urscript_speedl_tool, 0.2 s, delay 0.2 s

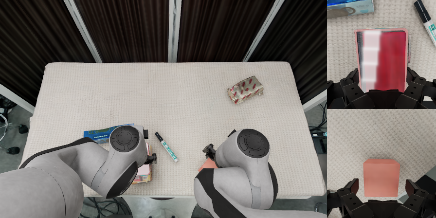R 197 779 108, 0 100 -1, 70 -1 -71, 85. L -93 812 122, -1 100 -2, 100 1 4, 78. Camera 872, 0 92 39, 100 0 0

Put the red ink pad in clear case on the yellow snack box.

speedl(in_tool([-0.007, -0.006, 0.040, 0.00, 0.00, 0.00]), a=5) # right
rq_move(0) # right
speedl(in_tool([0.014, -0.004, 0.019, 0.00, 0.00, 0.00]), a=5) # left
rq_move(139) # left
